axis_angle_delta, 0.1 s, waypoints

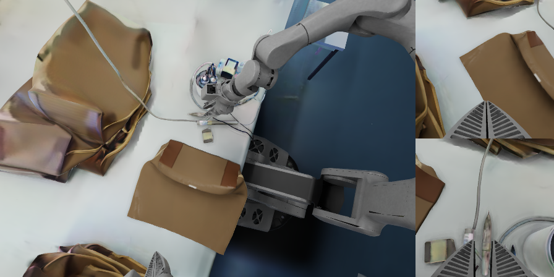R 622 -164 79, 41 14 -90, 34 -94 1, 24. L 599 356 244, 27 -26 -93, -51 -85 9, 0. Camera 523 123 942, 7 -20 -98, -95 -31 0

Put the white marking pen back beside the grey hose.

right position: -7.5 -2.0 4.2; rotation: 0.49 -0.74 0.45 3.8; gripper: 2.4
left position: 0.0 0.0 0.0; rotation: 0.28 -0.67 0.69 0.3
